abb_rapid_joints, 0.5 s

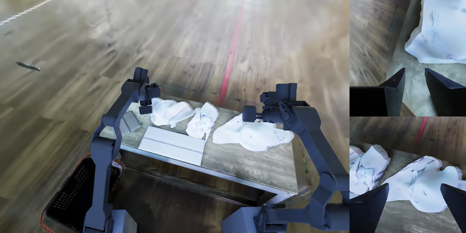R joints 0 79 79 -50 -1 2, 371 -312 240, 65 1 -76, -3 -100 -4, 71. L joints -13 132 121 -41 1 73, 583 171 128, 61 -16 -78, -79 -11 -60, 27. Camera -101 67 822, 62 -4 -78, -3 -100 3
T_ROB_R: MoveAbsJ [-0.5,79.1,79.2,-49.6,-0.6,2.4], vmax, fine, tool0;
T_ROB_R: g_MoveTo 71.2;
T_ROB_L: MoveAbsJ [-13.4,131.7,121.5,-40.8,0.6,73.0], vmax, fine, tool0;
T_ROB_L: g_MoveTo 27.0;

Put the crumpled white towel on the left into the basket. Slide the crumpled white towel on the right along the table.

T_ROB_R: MoveAbsJ [-5.0,111.1,107.0,-72.8,-0.1,12.2], vmax, fine, tool0;
T_ROB_R: g_MoveTo 36.6;
T_ROB_L: MoveAbsJ [-19.6,135.8,125.2,-36.9,1.4,30.5], vmax, fine, tool0;
T_ROB_L: g_MoveTo 29.8;
